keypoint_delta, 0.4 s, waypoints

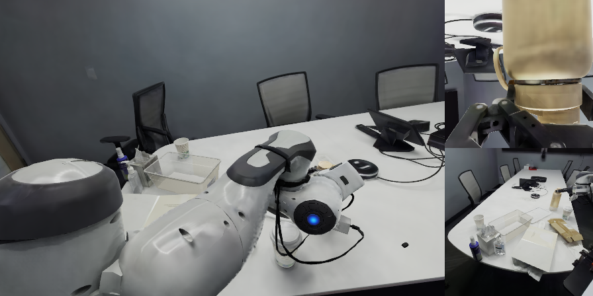R 282 427 569, 45 33 83, -87 -5 50, 68. Camera 653, -6 47 88, 99 12 0

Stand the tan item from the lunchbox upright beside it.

R499503500516503489483502508
